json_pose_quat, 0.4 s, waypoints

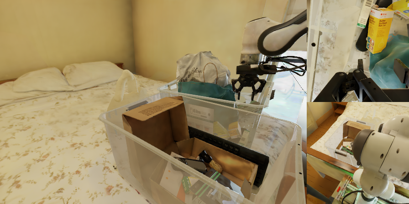R 395 -26 160, -7 -8 -99, 90 42 -9, 54. Camera 176 765 449, 69 -59 -41, -66 -75 -2
{"arm": {"position": [0.395, -0.026, 0.160], "rotation": [0.006, -0.536, -0.843, 0.052], "gripper": 0.054}}

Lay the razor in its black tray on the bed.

{"arm": {"position": [0.409, 0.019, 0.273], "rotation": [-0.010, -0.429, -0.902, 0.048]}}
